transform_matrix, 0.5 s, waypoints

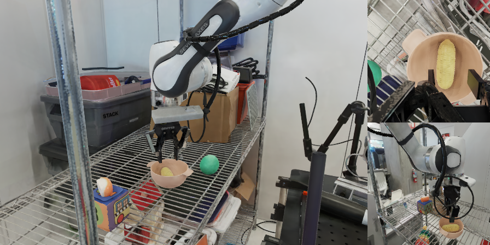R 694 -76 91, -1 0 -100, 70 72 -1, 49. Camera 305 617 469, 41 -85 -31, -90 -44 0
matrix: -0.717 0.697 -0.014 0.694 0.697 0.717 0.003 -0.076 0.012 -0.008 -1.000 0.091; gripper: 0.049

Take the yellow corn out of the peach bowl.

matrix: -0.703 0.712 -0.005 0.706 0.712 0.703 0.001 -0.078 0.004 -0.003 -1.000 0.039; gripper: 0.048
